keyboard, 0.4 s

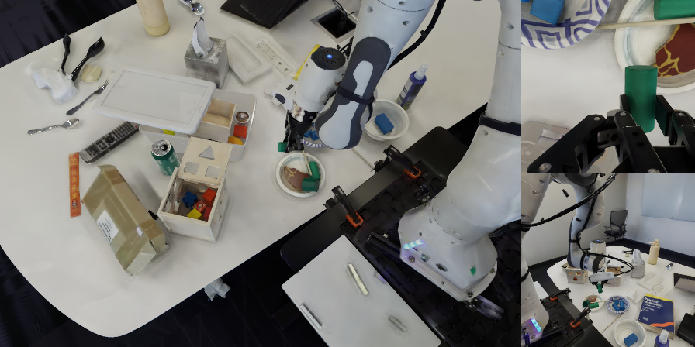R 92 875 544, -15 99 0, 9 1 -100, 29. Camera 978, 1 89 46, 100 -1 0

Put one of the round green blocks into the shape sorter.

> f1 s1 x28
